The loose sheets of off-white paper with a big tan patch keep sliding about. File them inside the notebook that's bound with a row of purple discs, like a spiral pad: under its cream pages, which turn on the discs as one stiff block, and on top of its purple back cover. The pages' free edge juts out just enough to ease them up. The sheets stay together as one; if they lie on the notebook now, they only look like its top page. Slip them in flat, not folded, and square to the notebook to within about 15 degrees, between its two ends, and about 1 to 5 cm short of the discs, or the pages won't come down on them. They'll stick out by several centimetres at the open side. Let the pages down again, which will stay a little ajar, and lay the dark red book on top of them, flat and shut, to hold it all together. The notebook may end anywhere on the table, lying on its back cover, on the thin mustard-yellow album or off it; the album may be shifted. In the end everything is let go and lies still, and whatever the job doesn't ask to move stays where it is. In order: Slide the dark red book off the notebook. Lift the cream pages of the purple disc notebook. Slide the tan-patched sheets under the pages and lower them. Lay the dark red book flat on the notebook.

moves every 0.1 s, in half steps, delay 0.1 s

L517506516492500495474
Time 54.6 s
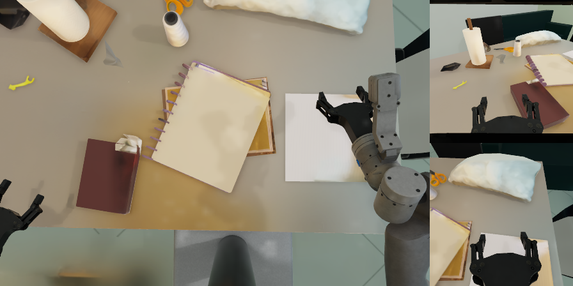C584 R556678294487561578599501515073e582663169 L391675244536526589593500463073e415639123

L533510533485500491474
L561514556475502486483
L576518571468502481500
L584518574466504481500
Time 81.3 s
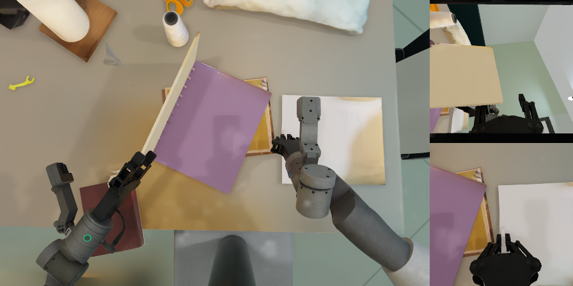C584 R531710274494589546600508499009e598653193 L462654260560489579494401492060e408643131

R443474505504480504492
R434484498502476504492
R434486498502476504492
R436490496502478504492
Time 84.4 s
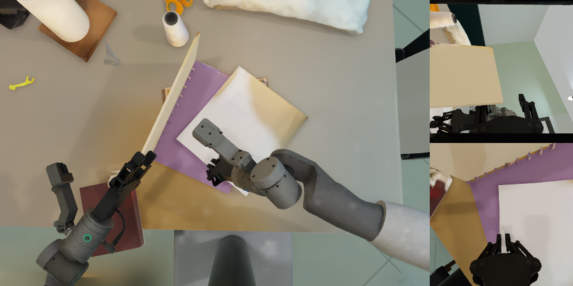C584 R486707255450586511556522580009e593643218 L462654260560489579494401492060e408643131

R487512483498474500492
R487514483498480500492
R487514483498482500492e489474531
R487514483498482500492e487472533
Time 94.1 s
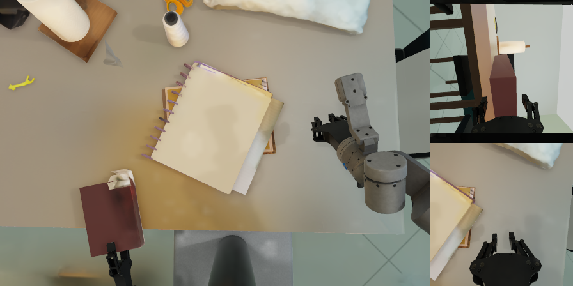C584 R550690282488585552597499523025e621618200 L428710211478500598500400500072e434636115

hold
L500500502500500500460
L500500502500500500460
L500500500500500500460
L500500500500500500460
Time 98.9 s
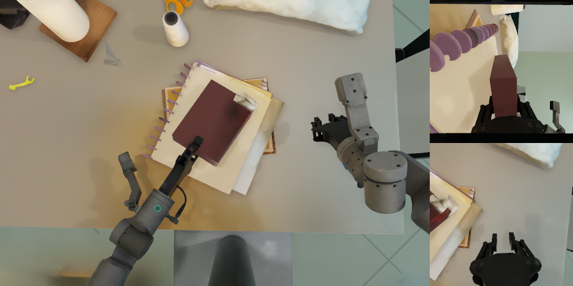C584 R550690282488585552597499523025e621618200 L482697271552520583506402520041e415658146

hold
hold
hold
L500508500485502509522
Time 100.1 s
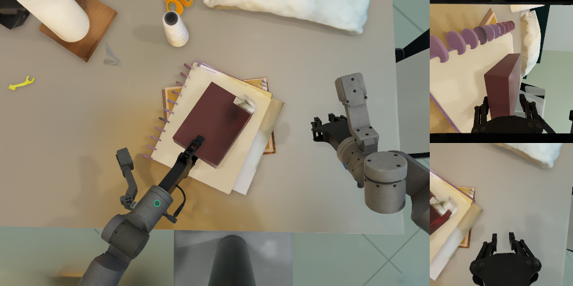C584 R550690282488585552597499523025e621618200 L481699268549547574520412543063e412657148

L480512474
L478510472
L478510472
L471500461500498498500
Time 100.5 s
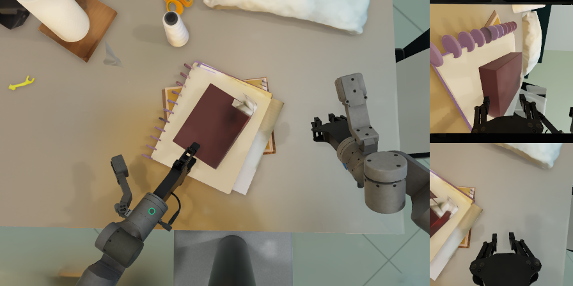C584 R550690282488585552597499523025e621618200 L478699263549547573521412543063e409652142

L466486451507498495500
L463482445507500495500
L461482444506500497500
L461478446508498497500e489434445
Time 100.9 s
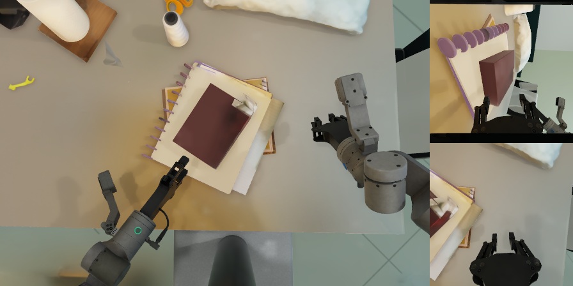C584 R550690282488585552597499523025e621618200 L473692256551539577516408536063e406644135

L461478444508498495500e495434447
L473496465
L485516483
L495516493
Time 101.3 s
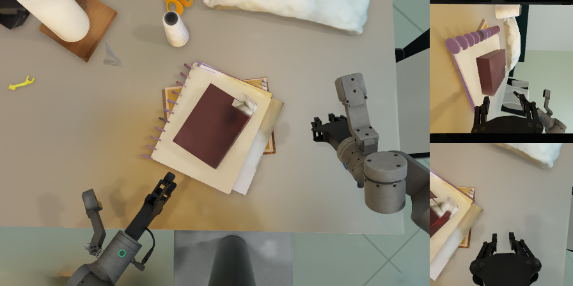C584 R550690282488585552597499523025e621618200 L468686248552531580512405530063e404634127

L494514495
L494514495
L494514495
L496512496
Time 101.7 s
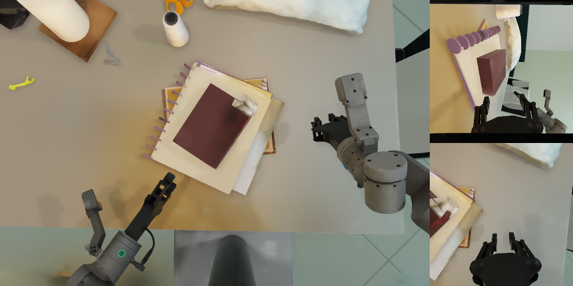C584 R550690282488585552597499523025e621618200 L468687248551532580512405530063e404634127

L496510498
L498506498
hold
hold
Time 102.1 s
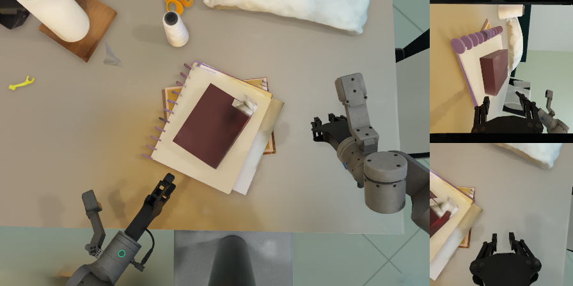C584 R550690282488585552597499523025e621618200 L467688248551533579512406531063e404634127

hold
hold
hold
hold
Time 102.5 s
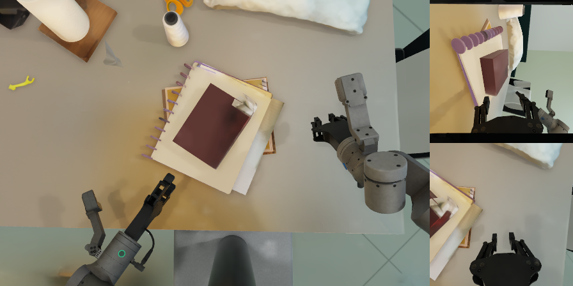C584 R550690282488585552597499523025e621618200 L467688248551533579513406531063e404634127

hold
hold
hold
hold
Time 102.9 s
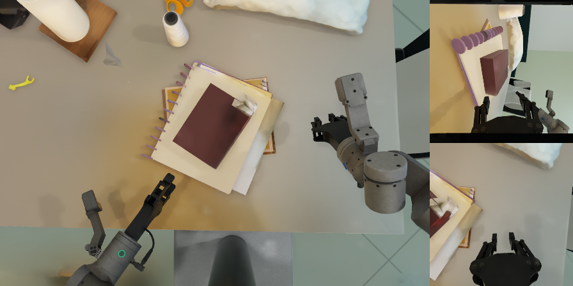C584 R550690282488585552597499523025e621618200 L467688248551533579513406531063e404634127

hold
hold
hold
hold
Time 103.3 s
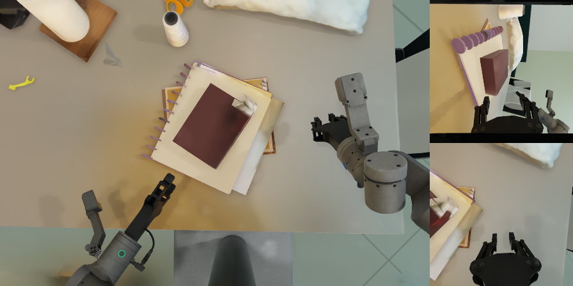C584 R550690282488585552597499523025e621618200 L467688248551533579513406531063e404634127

done
